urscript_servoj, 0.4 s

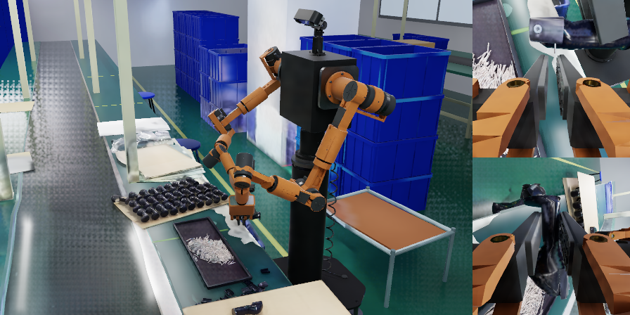R joints 147 -90 -163 -66 100 43 -129, 347 213 121, -8 88 -48, 23 48 85, 16. L joints -112 -93 88 -98 -45 126 83, 403 237 112, -22 -63 -74, -95 31 2, 8. Camera 940 1679 915, -32 -88 -34, -94 34 0
servoj([2.5729, -1.5786, -2.8484, -1.1469, 1.7378, 0.7583, -2.2517]) # right
rq_move(197) # right
servoj([-1.9489, -1.6286, 1.5352, -1.7054, -0.7872, 2.1999, 1.4477]) # left
rq_move(228) # left

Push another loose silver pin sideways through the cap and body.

servoj([2.5722, -1.5777, -2.8502, -1.1402, 1.7369, 0.7550, -2.2629]) # right
rq_move(255) # right
servoj([-2.0034, -1.6274, 1.4732, -1.6986, -0.7868, 2.2697, 1.2656]) # left
rq_move(227) # left
